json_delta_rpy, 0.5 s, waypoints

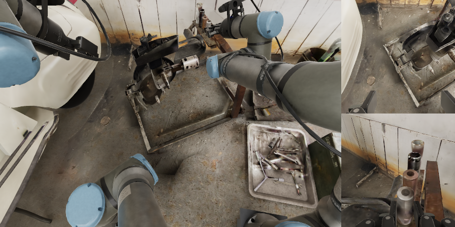R 761 -13 446, 65 57 -50, 66 -75 0, 27. L 372 346 603, 46 -1 -89, 3 -100 2, 88. Camera 33 4 944, 48 14 -87, 17 -98 -7

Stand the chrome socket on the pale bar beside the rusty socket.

{"right": {"position": {"x": 0.7, "y": -0.5, "z": -3.8}, "grip": 0.00}}
